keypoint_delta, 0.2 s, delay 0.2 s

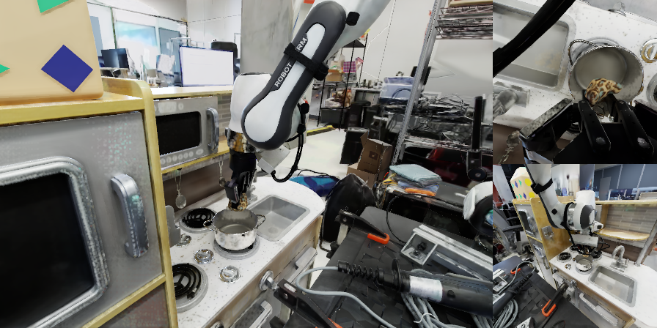R -12 347 591, -7 100 7, -43 3 -90, 27. Camera 539, 1 36 93, 100 -3 0

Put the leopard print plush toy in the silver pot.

R492532482495501467518499515
